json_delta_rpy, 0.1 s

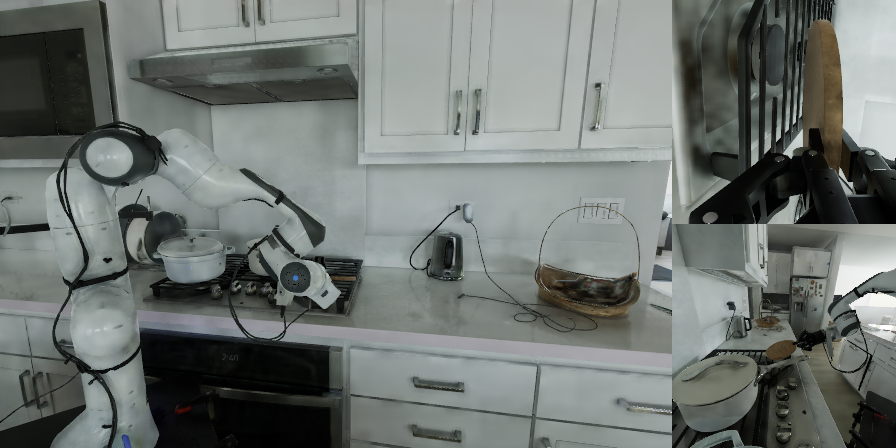R 578 56 115, 63 70 -34, 21 26 94, 12. Camera 47 -817 473, 55 82 -17, 83 -56 -1

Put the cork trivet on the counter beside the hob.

{"arm": {"position": {"x": 24.3, "y": -6.5, "z": -0.2}, "rotation": {"roll": -0.1, "pitch": -0.1, "yaw": -0.7}, "grip": 0.00}}
